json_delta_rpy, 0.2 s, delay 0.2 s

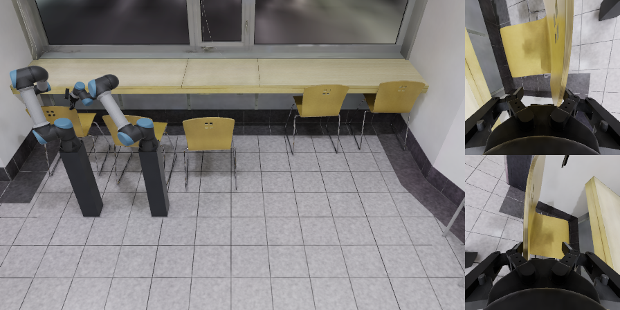R 474 437 78, 26 55 -79, 91 13 39, 85. L 461 744 84, 29 4 -96, -95 11 -29, 85. Camera -2283 -935 1819, 77 0 -64, 0 -100 0

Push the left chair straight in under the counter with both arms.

{"right": {"position": {"x": 9.5, "y": -0.8, "z": 0.1}, "rotation": {"roll": 0.5, "pitch": -0.3, "yaw": -0.3}}, "left": {"position": {"x": 10.6, "y": -0.5, "z": 0.2}, "rotation": {"roll": 0.2, "pitch": -0.1, "yaw": -0.1}}}
